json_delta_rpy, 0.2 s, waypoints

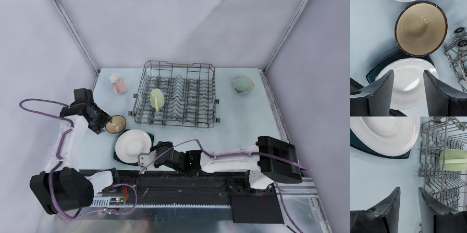R 153 101 130, 52 67 -52, 71 0 70, 24. L 246 354 158, 38 20 -90, 78 -59 20, 40. Camera -119 12 855, 51 2 -86, 1 -100 -2

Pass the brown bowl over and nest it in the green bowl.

{"right": {"position": {"x": -0.4, "y": -4.6, "z": -2.1}, "rotation": {"roll": -0.9, "pitch": -0.1, "yaw": 0.4}}, "left": {"position": {"x": -3.3, "y": 12.6, "z": -56.4}, "rotation": {"roll": -3.0, "pitch": 1.6, "yaw": 4.6}, "grip": 0.50}}
